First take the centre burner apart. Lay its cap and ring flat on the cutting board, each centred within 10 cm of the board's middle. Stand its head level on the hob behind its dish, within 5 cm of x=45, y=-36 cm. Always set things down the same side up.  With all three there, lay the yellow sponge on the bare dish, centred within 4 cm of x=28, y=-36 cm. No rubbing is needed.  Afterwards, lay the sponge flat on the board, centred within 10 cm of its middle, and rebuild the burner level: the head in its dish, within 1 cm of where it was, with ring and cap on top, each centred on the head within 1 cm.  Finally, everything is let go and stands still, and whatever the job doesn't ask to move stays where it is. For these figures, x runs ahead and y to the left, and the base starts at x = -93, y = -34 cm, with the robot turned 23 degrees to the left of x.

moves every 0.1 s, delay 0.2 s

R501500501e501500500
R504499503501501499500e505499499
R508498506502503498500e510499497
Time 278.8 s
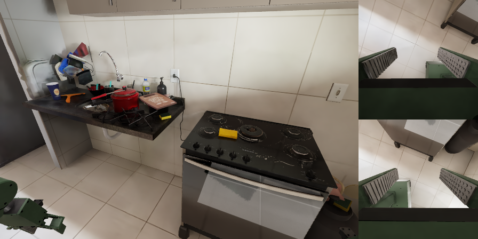C527 R610654318500594533600501496087e616642268 L390655338501596528600499500087e392638283 E500526

R512497509503505498500e515498495
R515496511505505497500e520497493
R519495513506506496500e524496491
R522494515506507496500e528493491
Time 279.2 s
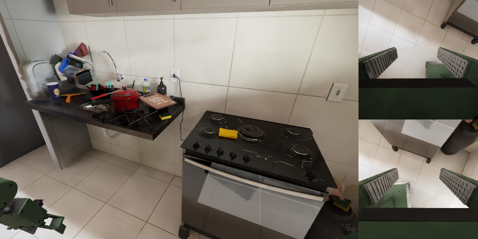C527 R614653322504593537600499491086e621641267 L390655338501596528600499500086e392638283 E500526

R524493517506507496500e532490490
R525492517507507495500e535488487
R526491518508507495500e538485484
R527491517508506495500e540482481
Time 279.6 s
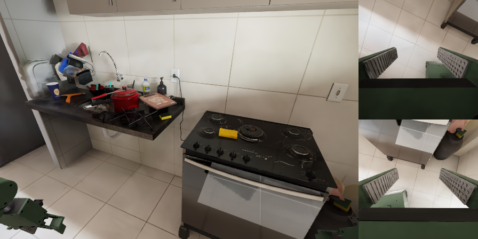C527 R623650329514588545598494481086e633638262 L390655338501596528600499500086e392638283 E500526

R527491516508506495500e541477479
R526492515508505495500e541473478
R525493514508504495500e541468476
R524495511507503496500e540463475
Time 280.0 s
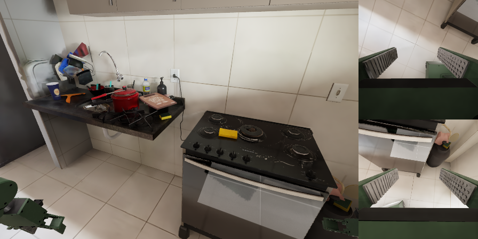C527 R633646337524580555595491471086e650629255 L390655338501596528600499500086e392638283 E500526

R522498507506503496500e536459475
R521502504505502497500e533454475
R521505501503501498500e531448473
R521509496502501499500e527443476
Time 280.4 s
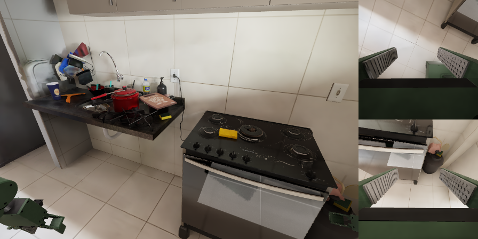C527 R642644342531572562593490466086e667612244 L390655338501596528600499500086e392638283 E500526

R521511491501501500500e522440476
R522515484498502501500e515438479
R523517479497502501500e510434481
R525518473496504502500e503433483
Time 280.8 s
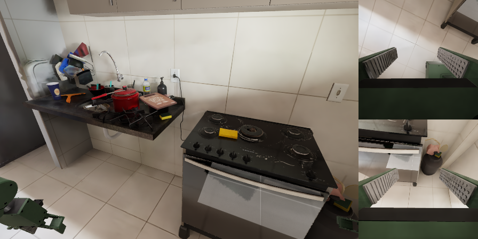C527 R650649340531571564593492464086e677587233 L390655338501596528600499500086e392638283 E500526

R528518466494505503500e497430485
R531514462493506504500e491429486
R531515455492508504500e485432491
R534509452492510504500e478434493
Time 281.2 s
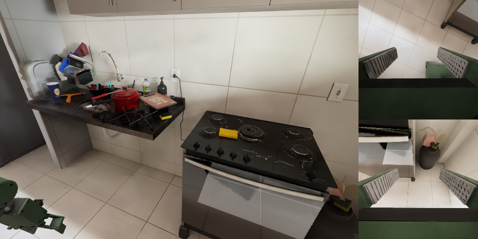C527 R660657327530577557591495459086e678559226 L390655338501596528600499500086e392638283 E500526

R533505449492511504500e473437496
R534499446492513504500e467439499
R533493444492515504500e462443501
R532487445493516503500e459447503
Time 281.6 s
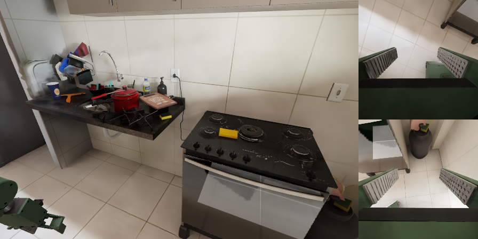C527 R672661306531585542584496446086e668530224 L390655338501596528600499500086e392638283 E500526

R529482445494517503500e456452506
R526477447495518502500e453457507
R522473452496518501500e453464509
R518470456497518501500e452469510
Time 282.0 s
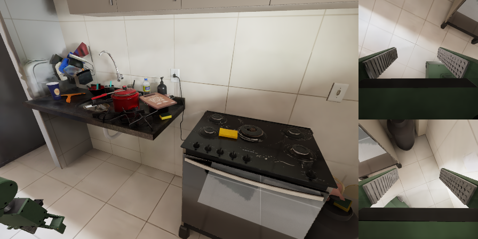C527 R684655282533591525568496427086e650509225 L390655338501596528600499500086e392638283 E500526

R515468460498518500500e453474510
R512467464499517500500e454479510
R508466468500516500500e454483511
R504468474501516499500e457487511
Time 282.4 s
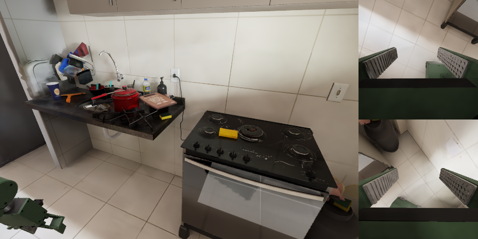C527 R690642263536592512545494411086e629496230 L390655338501596528600499500086e392638283 E500526

R502469477501515499500e459491510
R501470482501513498500e462494509
R500473485502512498500e466496508
R498477488502511499500e471498507
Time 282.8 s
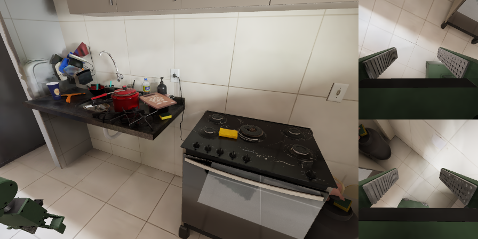C527 R691629252538592505523496403086e611490234 L390655338501596528600499500086e392638283 E500526

R497479490502510499500e474499506
R498483493502507499500e479500505
R498487495502505499500e484501504
R498490496501504499500e488501502
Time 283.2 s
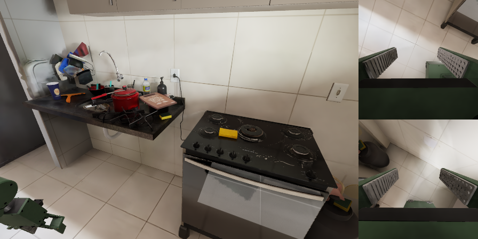C527 R690619247540592501507498400086e598489237 L390655338501596528600499500086e392638283 E500526

R499495498e494500501
R500498500e498500501
hold
hold
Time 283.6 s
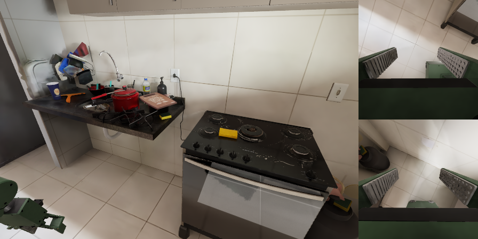C527 R689616246541591501502500400086e594489238 L390655338501596528600499500086e392638283 E500526

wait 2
B505501503
B510502506
B514503508
B518505509
B519505509
B519506509
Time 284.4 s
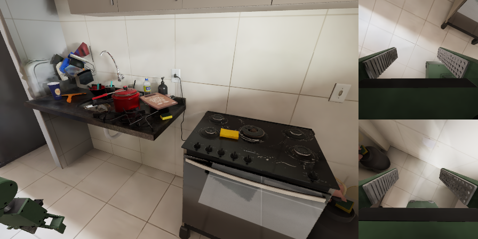C527 R689615247541591501502500400086e593489239 L390655339501596528600499501086e392638283 E500526

B519506510
B519506510
B519505510
B519505510
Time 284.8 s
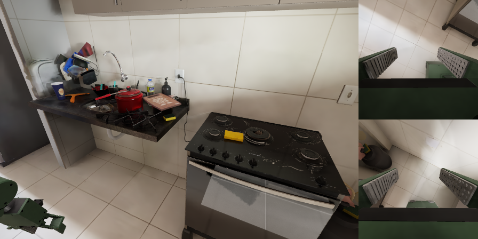C526 R691611246541591501503500400086e595485238 L392650337501596528600499501086e394634282 E500526

B519505509
B518505509
B518506509
B518506509
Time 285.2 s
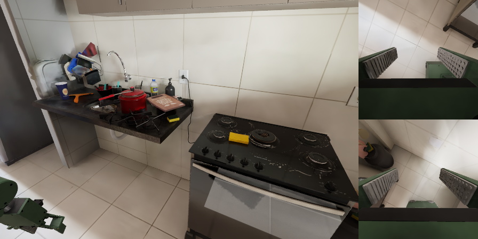C527 R693611247541591501503500400086e598485239 L394651339501596528600499501086e396634283 E500526

B519506510
B519505510
B519505510
B519505510
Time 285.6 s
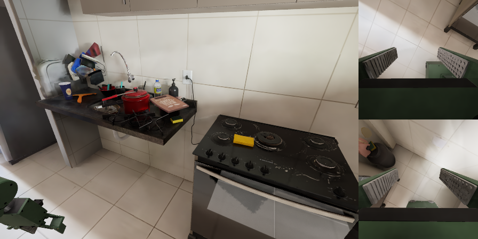C526 R690612247541591501503500400086e594486239 L391652339501596528600499501086e393635283 E500526

B519505509
B519506509
B519506509
B519506510
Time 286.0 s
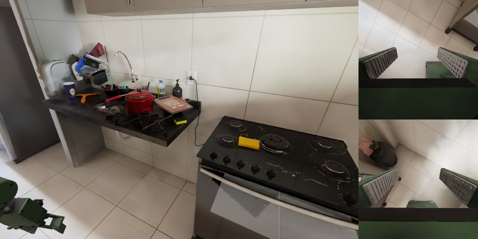C527 R690612244541591501502500400086e594486236 L392651338501596528600499500086e393634282 E500526

B519505510
B519505510
B519505510
B519505509
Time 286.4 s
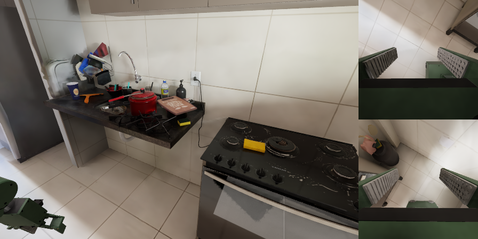C527 R691610245541591501504500400086e596484236 L391649334500596528600499502086e394632278 E500526

B519505509
B519505509
B519505510
B519506510
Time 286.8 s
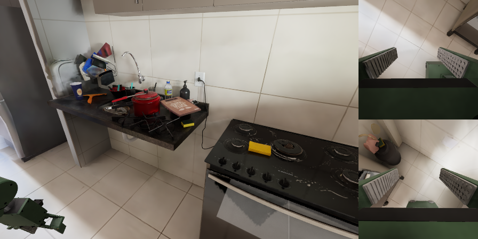C527 R690612246541591501503500400086e595486238 L391651337501596528600499501086e393634282 E500526

B519506510
B519506510
B518505509
B518505509
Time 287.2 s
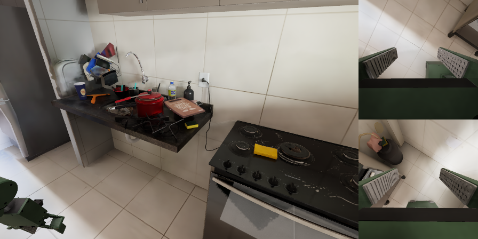C527 R688609249541591501503500400086e593483240 L389648339500596528600499501086e391632283 E500526

B518505509
B519505510
B519505510
B519505510
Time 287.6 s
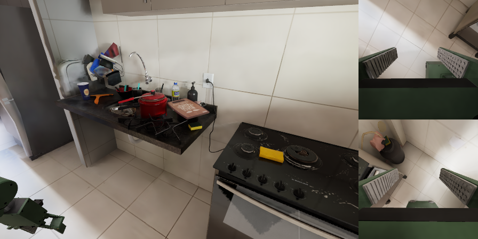C528 R692614247541591501503500400086e596488239 L392654337500596528600499501086e394637282 E500526

B519506510
B519506509
B519506509
B519505510
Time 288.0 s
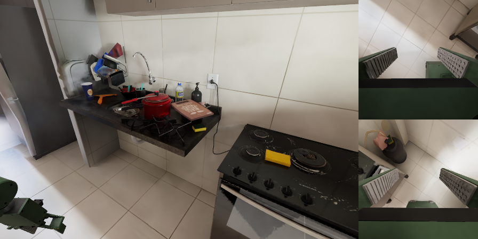C527 R692613246541591501503500400086e597487237 L393652336500596528600499501086e395636281 E500526

B519505510
B519505510
B519505509
B519505509
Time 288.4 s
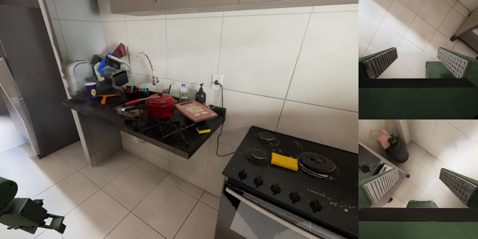C527 R691612245541591501503500400086e596486237 L392652337501596528600499501086e394635281 E500526

B519505509
B519505510
B519505510
B519505510
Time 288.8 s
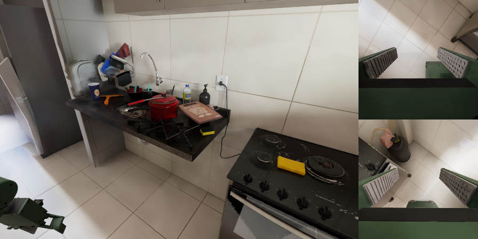C527 R689613244541591501502500400086e593487237 L391653338501596528600499500086e392636283 E500526

B519505510
B519505509
B519506509
B519506509
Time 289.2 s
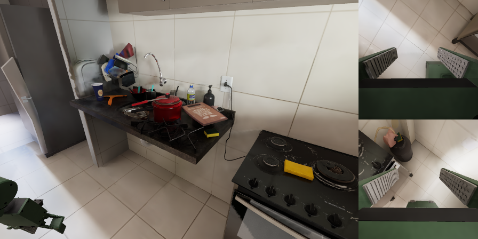C527 R688614245541591501502500400086e593488237 L390653338501596528600499500086e392637283 E500526

B519506509
B519505510
B519505510
B519505510
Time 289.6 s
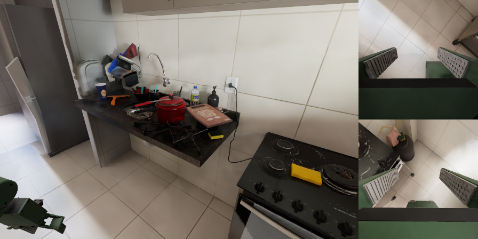C527 R692614246541591501503500400086e597488238 L393653337501596528600499501086e395636282 E500526

B519505510
B519505509
B519505509
B519505509
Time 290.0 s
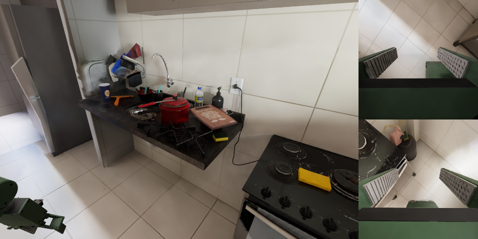C527 R690611245541591501503500400086e595485237 L392650336501596528600499501086e393633281 E500526

B519505510
B519505510
B519505510
B519505510
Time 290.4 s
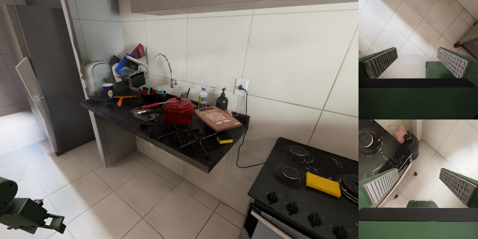C527 R688611245541591501502500400086e593485238 L390650338501596528600499500086e391634283 E500526

B519505509
B519505509
B519505509
B519505509
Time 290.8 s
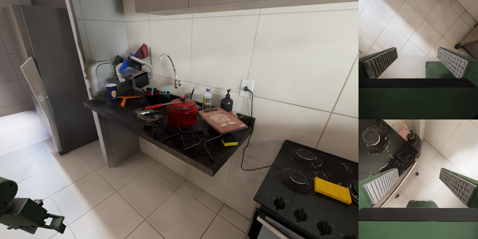C527 R691612247541591501503500400086e596486238 L392651337500596528600499501086e394635281 E500526

B519505510
B519505510
B519505510
B519505510
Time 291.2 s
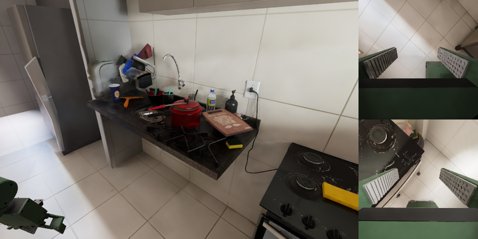C527 R693613250541591501503500400086e597487241 L393653340500596528600499501086e395636284 E500526

B519505509
B519505509
B519505510
B519504510
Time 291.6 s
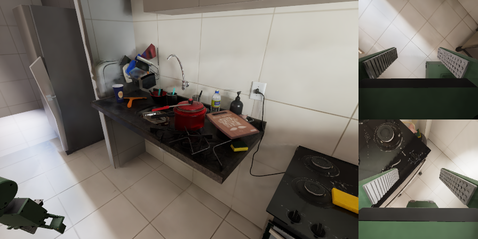C527 R689613244541591501502500400086e594487237 L391652337501596528600499500086e392636281 E500526

B519502510
B519500509
B519499509
B519499509
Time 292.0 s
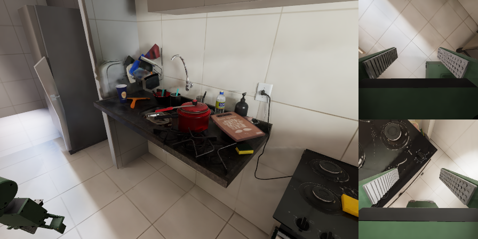C526 R694610249541591501503500400086e599484240 L395649339500596528600499501086e397633283 E500526

B519499510
B520499510
B520499510
B520498510
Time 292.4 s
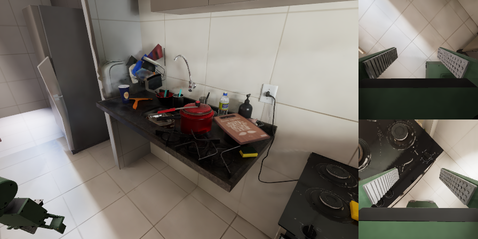C527 R692612249541591501503500400086e597486240 L393651338500596528600499501086e395635283 E500526

B520498509
B519498509
B519499509
B519499509
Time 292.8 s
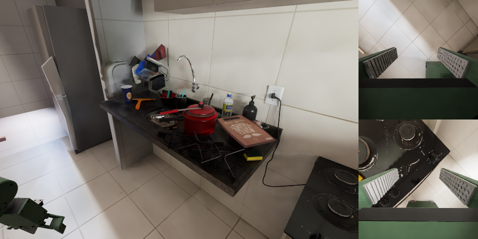C527 R694614241541591501502500400086e599488233 L396653333501596528600499500086e397637278 E500526

B519499510
B520499510
B520498510
B520498510
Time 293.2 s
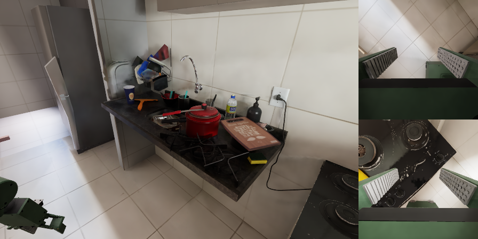C526 R690613248541591501503500400086e595487239 L391652338500596528600499501086e393636282 E500526

B520498509
B519499509
B519499510
B519499510
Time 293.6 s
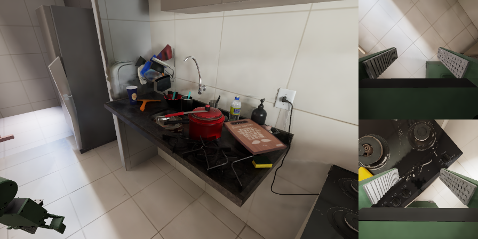C526 R693611247541591501504500400086e597485238 L393651336500596528600499502086e395634280 E500526

B520499510
B520498509
B520498509
B520498510
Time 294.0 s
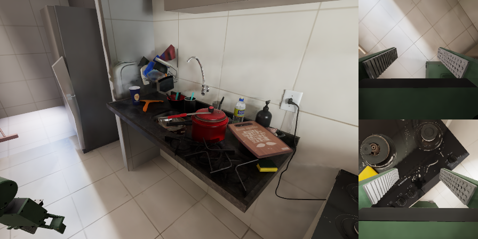C527 R689616248541591501503500400086e594490240 L390655340501596528600499501086e392639284 E500526

B519498510
B519499510
B519499510
B520499509
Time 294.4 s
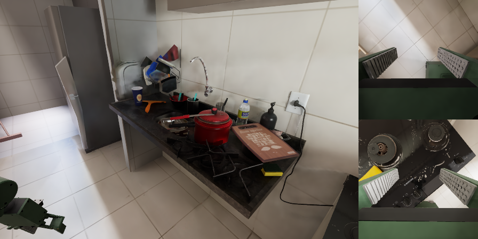C527 R692612247541591501502500400086e596486239 L393651339501596528600499501086e394635283 E500526

B520499509
B520498509
B520498509
B519498510
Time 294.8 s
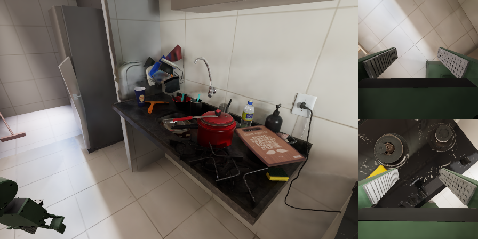C526 R689612246541591501502500400086e593486238 L390651338501596528600499500086e392634283 E500526

B519498510
B519499510
B520499510
B520499509
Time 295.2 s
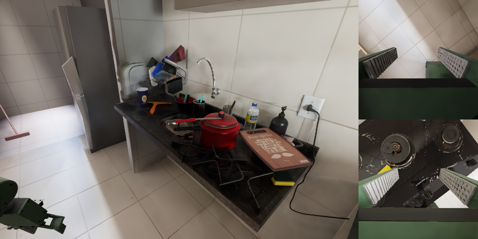C527 R689612246541591501502500400086e594486238 L391651338501596528600499501086e392635283 E500526

B520498509
B520498509
B519498510
B519498510
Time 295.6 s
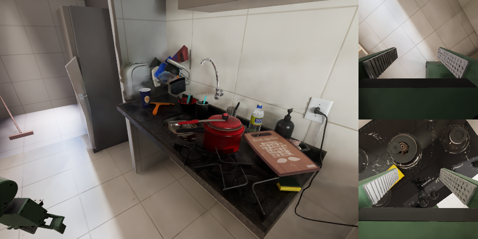C527 R692612247541591501503500400086e596486239 L393651338501596528600499501086e395635283 E500526

B519499510
B520499510
B520499509
B520498510
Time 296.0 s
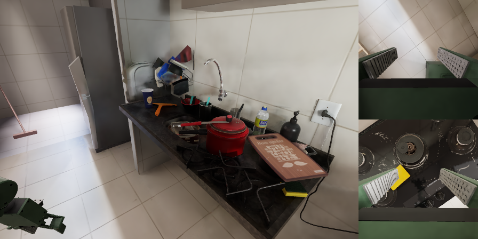C527 R689613245541591500502500400086e594487238 L392652339501596528600499500086e393636284 E500526

B520498509
B520498509
B520498510
B519498510
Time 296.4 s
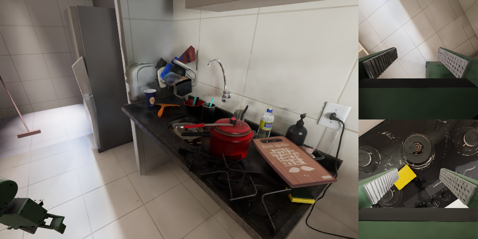C527 R690613247541591501503500400086e595487239 L391652337500596528600499501086e393636282 E500526

B519498510
B519499509
B520499509
B520499509
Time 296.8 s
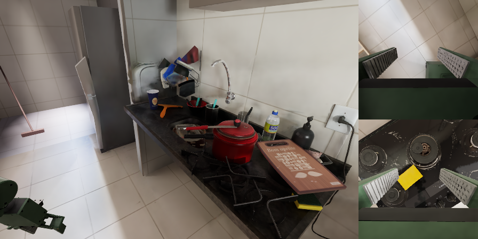C528 R691615247541591501504500400086e596489238 L391655335500596528600499502086e394638279 E500526

B520498510
B520498510
B519498510
B519498510
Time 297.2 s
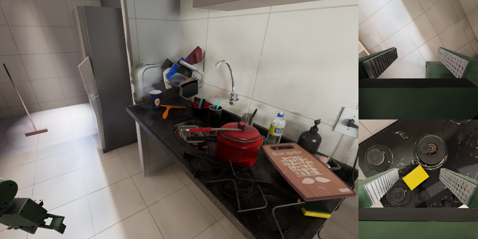C527 R693613246541591501502500400086e598487238 L395653338501596528600499500086e396636282 E500526

B519498509
B520498509
B520498509
B520499509
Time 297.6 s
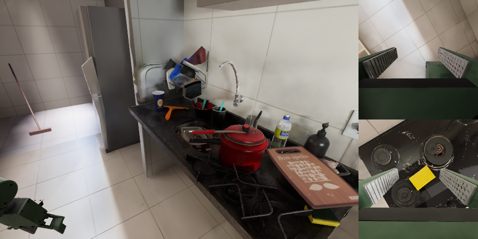C527 R693613252541591501503500400086e598487244 L394652343501596528600499501086e396636288 E500526

B520499510
B520499510
B519498510
B519498510
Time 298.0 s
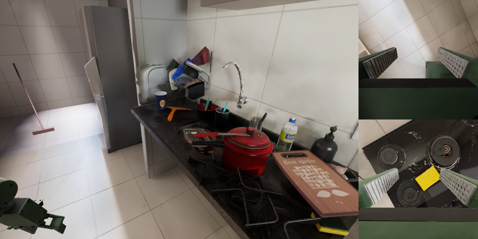C527 R691613248541591501503500400086e595487239 L391652337500596528600499501086e393636282 E500526

B519498509
B520498509
B520498509
B520498510
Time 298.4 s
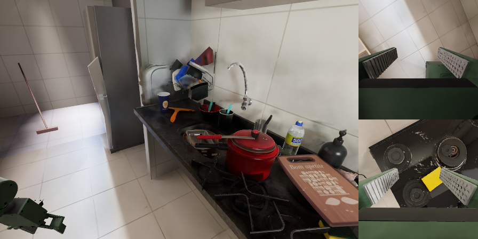C527 R693613250541591502505500400086e598487239 L393653334500596528600499503086e396636279 E500526

B520498510
B519498510
B519498510
B519498509
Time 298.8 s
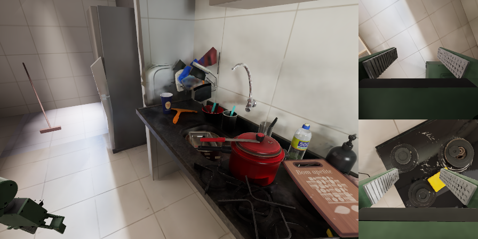C527 R690613249541591501502500400086e595487241 L392652341501596528600499501086e393636285 E500526

B520499509
B520499509
B520499510
B520498510
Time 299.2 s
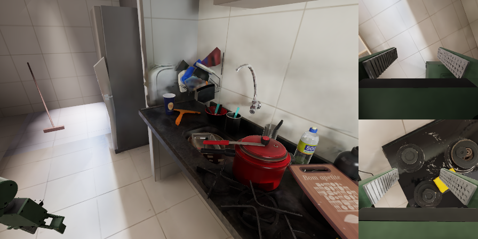C527 R694616246541591501503500400086e599490237 L395655336501596528600499501086e397638281 E500526

B515498507
B509499504
hold
hold
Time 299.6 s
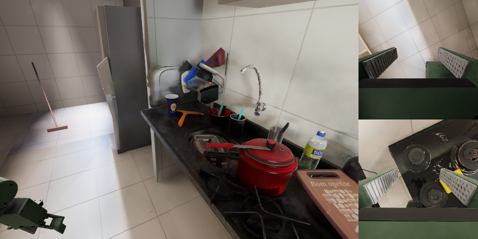C526 R690611245541591501502500400086e595485238 L392651338501596528600499500086e393634283 E500526

hold
hold
E121526
E121526
E165510
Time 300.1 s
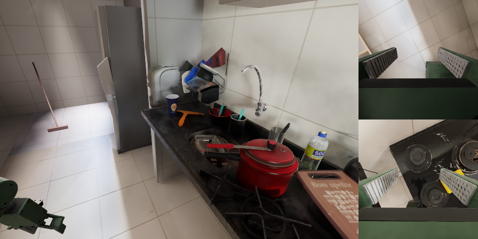C527 R691612245541591501502500400086e595486238 L392651338501596528600499500086e394635282 E494527

E235501
E306501
E379501
E449500
